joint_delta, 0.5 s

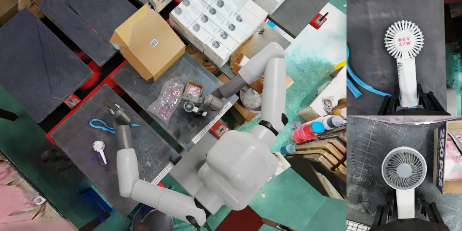R joints 94 54 -128 -128 132 22 -53, 288 -169 23, 19 7 -98, 36 -93 0, 44. L joints -73 24 86 -59 -133 49 55, 566 156 22, 24 -1 -97, -5 -100 0, 28. Camera 177 160 1357, 15 -15 -98, -74 -68 0

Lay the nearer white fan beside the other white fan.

R539522535479554540470501 L489491460514483532542487
